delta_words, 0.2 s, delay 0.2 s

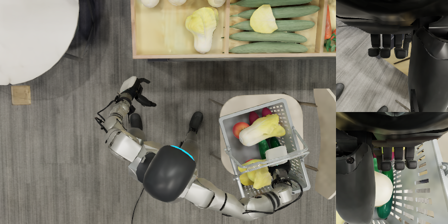R 416 1423 -321, -5 94 -35, -17 34 93, 99, tips -60 47 186, -63 163 191, -53 90 120, -71 98 115, -89 105 108. L -115 1577 -19, 79 61 -7, 26 -43 -86, 107, tips -27 -42 191, -29 -165 198, -30 -90 129, -51 -94 125, -70 -101 123. Camera 1731, -2 100 -7, 100 2 0

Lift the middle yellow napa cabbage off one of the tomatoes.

R left 3 down 7 near 1 tipnear 2 ccw 2 tipleft 1 close 4t500500500i500500500 L right 0
